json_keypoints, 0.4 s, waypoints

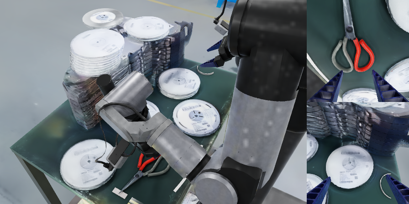R 243 -229 147, 81 10 -58, 14 -99 3, 103. L 238 207 65, -3 -21 -98, 97 -26 3, 56. Camera -21 601 733, 37 -61 -70, -86 -51 -1
{"right": {"points": [145.9, -241.5, 215.6, 234.4, -168.3, 144.7, 252.3, -290.3, 148.4]}, "left": {"points": [241.9, 231.6, 182.2, 274.9, 196.9, 65.9, 201.8, 216.6, 63.9]}}

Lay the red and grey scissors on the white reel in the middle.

{"left": {"points": [240.8, 231.6, 175.4, 270.0, 195.5, 58.6, 197.2, 212.3, 59.1]}}
